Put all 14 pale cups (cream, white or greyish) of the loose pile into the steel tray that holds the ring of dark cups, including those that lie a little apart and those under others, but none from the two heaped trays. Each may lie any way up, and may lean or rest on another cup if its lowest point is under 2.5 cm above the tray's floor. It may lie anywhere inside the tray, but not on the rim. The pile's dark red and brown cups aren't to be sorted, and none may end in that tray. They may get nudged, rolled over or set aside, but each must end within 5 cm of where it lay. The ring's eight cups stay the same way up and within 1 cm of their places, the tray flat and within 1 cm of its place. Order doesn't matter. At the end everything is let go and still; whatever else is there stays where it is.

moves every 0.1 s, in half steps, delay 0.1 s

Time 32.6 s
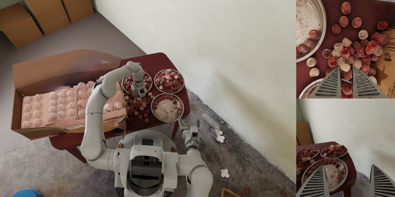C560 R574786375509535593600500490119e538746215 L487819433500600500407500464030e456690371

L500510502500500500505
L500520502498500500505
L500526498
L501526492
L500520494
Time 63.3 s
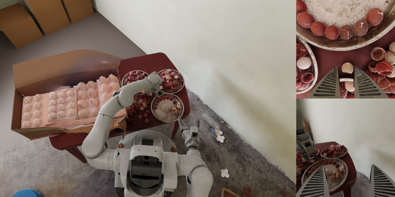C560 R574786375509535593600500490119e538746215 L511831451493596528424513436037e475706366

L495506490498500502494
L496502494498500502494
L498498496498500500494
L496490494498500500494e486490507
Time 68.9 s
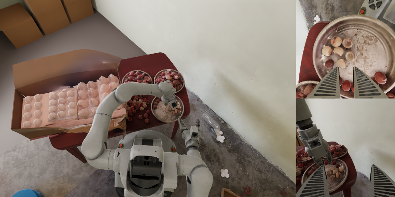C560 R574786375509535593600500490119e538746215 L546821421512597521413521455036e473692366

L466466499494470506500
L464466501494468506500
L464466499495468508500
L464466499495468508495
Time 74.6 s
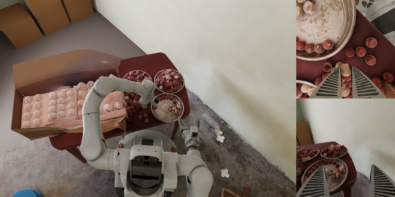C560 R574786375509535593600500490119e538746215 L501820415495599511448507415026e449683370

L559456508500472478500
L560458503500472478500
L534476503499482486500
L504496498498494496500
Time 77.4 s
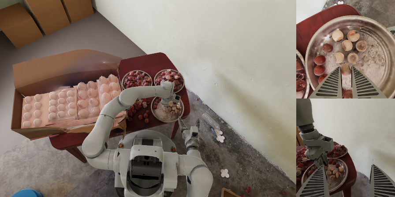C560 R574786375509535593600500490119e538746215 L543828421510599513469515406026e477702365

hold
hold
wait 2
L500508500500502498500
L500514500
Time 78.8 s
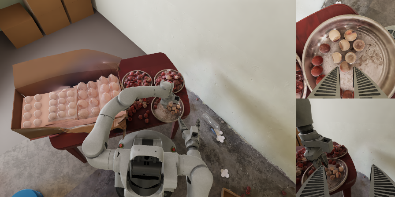C560 R574786375509535593600500490119e538746215 L543826420510599512466515407035e475701366

L478460498501516510500
L466464501501524514500
L462464503501528514500
L462464503501528514500
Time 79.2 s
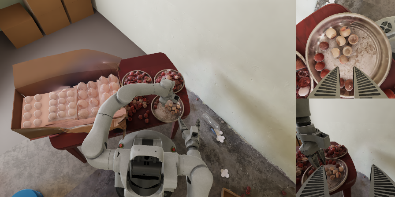C560 R574786375509535593600500490119e538746215 L538821419504599512454513412035e474695366

L460466503503526514500
L460466503503526516500
L474476502501516510500
L492488501
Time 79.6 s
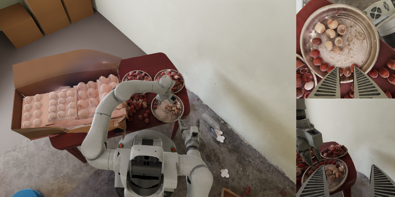C560 R574786375509535593600500490119e538746215 L530815420497599514437508423035e473689365

L496496500
L496498500
L496498500
L496498500
hold
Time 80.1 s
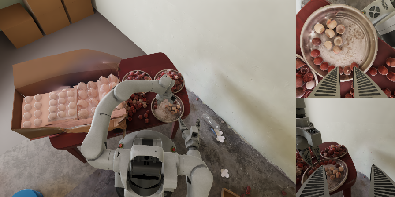C560 R574786375509535593600500490119e538746215 L530815420497599513436508423035e472688365

hold
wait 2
L482506505e486498505
L437524513502500502500e455496517
L389540518e418492526
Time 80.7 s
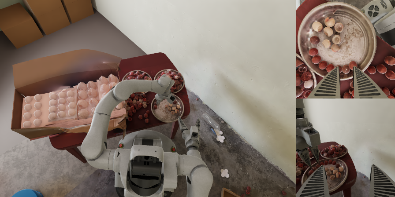C560 R574786375509535593600500490119e538746215 L526816420495599513436507423035e470688366

L371548512e398492526
L385542497502498496500e401494520
L427528491e431496509
L472510500e468498502
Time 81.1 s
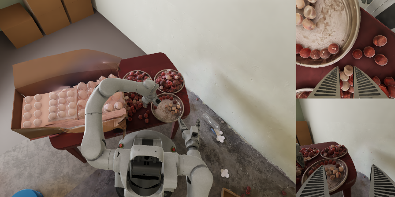C560 R574786375509535593600500490119e538746215 L503825419495599513436507423035e454687370

L499500508
L505498510
L505498510
L505498510
L505498508
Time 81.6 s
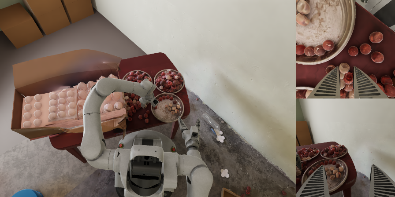C560 R574786375509535593600500490119e538746215 L500826419495599513436507423035e450686371

L504500506
L502500504
hold
hold
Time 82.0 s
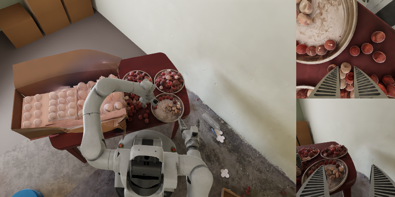C560 R574786375509535593600500490119e538746215 L501826420496599514436508423035e450686371

hold
L500498498498508500500
L500496498498518502500
L496496496496524504500
L493494492496524504500
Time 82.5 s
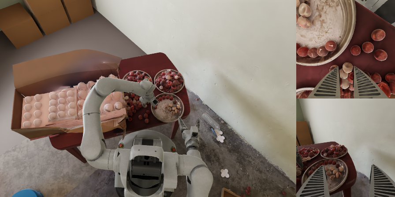C560 R574786375509535593600500490119e538746215 L501825421497599515430508429035e450686371

L493506492496514504500
L493518492
L491526493
L491528491
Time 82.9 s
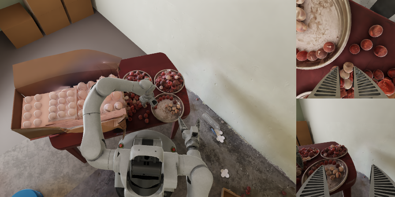C560 R574786375509535593600500490119e538746215 L501826421497599514425507435035e451686371

L493526492
L496526494
L498520496
L500516496
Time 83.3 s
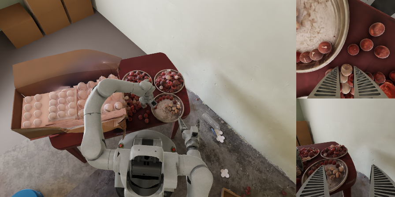C560 R574786375509535593600500490119e538746215 L500831421496599513425506435035e452689371

L500508496500500500495
L500504496500500500495
L500502496500500500494
L500502498500500500494
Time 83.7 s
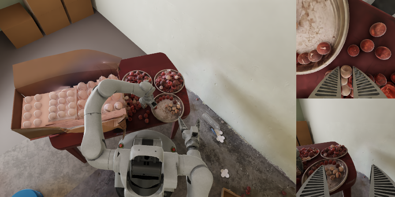C560 R574786375509535593600500490119e538746215 L500832421496599514425506435030e452690371

L500500498498500500494
L500496496498500500495
L499496492498500500495
L499494492498500500507
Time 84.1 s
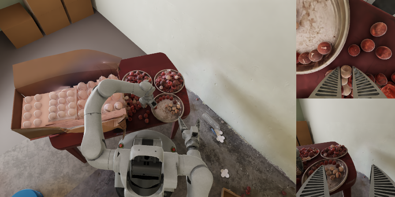C560 R574786375509535593600500490119e538746215 L501832421496599514424506435029e452690371

L500488494
L499484492
L503472490500502498500
L507462489502506498500
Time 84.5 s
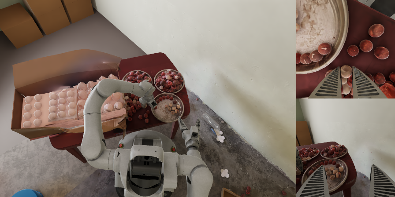C560 R574786375509535593600500490119e538746215 L501829419497599514424507436029e450687371

L530454500506516494500
L551450510509526487500
L563450513511530485500
L563452513511530485500
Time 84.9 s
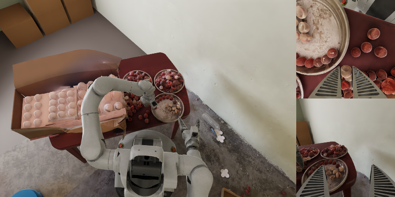C560 R574786375509535593600500490119e538746215 L507822420504598518417513447029e448682370

L565452513511532485500
L563452513509530485500
L539470507505518492500
L512486505502506498500
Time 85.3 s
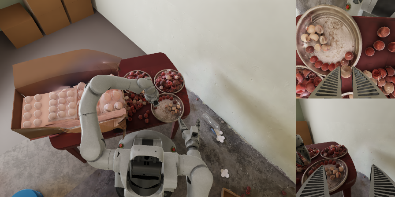C560 R574786375509535593600500490119e538746215 L519814422517596522409524466029e446679369

L504494504
L504496502
L504496500
L502496502
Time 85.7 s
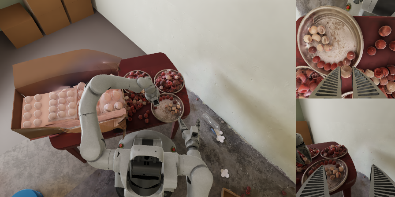C560 R574786375509535593600500490119e538746215 L520813422518596522409525467029e446678369

L502496502
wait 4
L504504504e504504502
L519518513e524518504
L538538519500500502500e549538508
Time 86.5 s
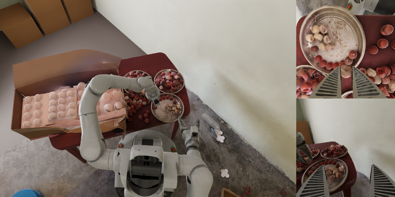C560 R574786375509535593600500490119e538746215 L521812424519596523409526467029e447679369

L558550518e567556509
L573558511e579566504
L576560502e582570498
L576554492e573566490
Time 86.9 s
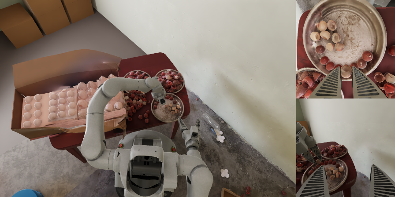C560 R574786375509535593600500490119e538746215 L534820430519595524409526467029e459688370

L563546485e559554489
L539534483e537534491
L513518487e516514497
L499508492
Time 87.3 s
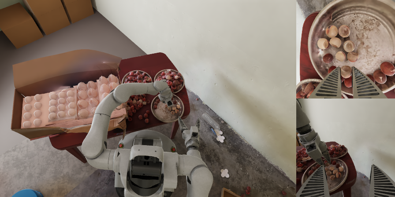C560 R574786375509535593600500490119e538746215 L545827429519595523409526468029e470698368

L496506494
L496506494
L494506494
L496504496
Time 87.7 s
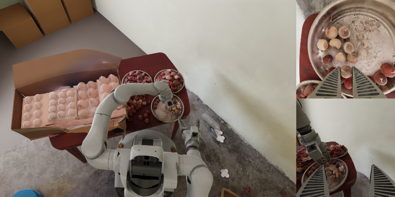C560 R574786375509535593600500490119e538746215 L545827429518596523409525468029e471698368

L498504496
L498502498
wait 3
L500508500
L500516500500498498500
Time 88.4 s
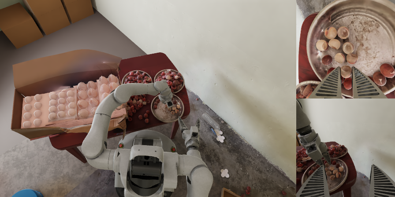C560 R574786375509535593600500490119e538746215 L545828428518596523409525468029e471698368

L500514500
L502506504
L506500506502502498514
L506498506502502498508
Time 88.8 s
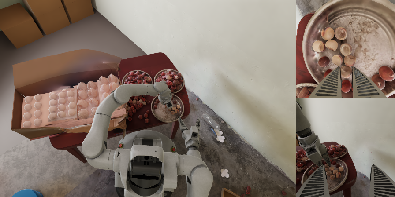C560 R574786375509535593600500490119e538746215 L544830427518596522409524467031e470699368

L504488502
L500476498
L492462501500490500500
L486452499498478500500
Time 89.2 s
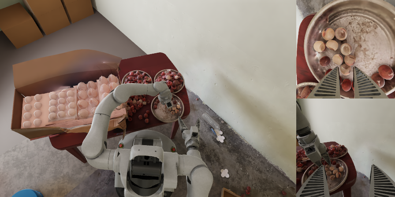C560 R574786375509535593600500490119e538746215 L544827427518596523409525467037e469697368

L468456500496468502500
L458462505494462504500
L454468507494460504500
L456468505494460504500
